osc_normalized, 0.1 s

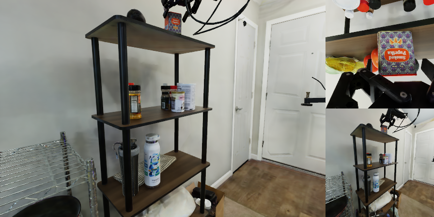R 628 47 407, 78 -20 -59, 25 97 1, 88. Camera 128 545 145, 74 -65 -16, -66 -75 0

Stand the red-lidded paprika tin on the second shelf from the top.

[0.013, -0.003, -0.010, 0.005, -0.001, -0.003, -1.00]
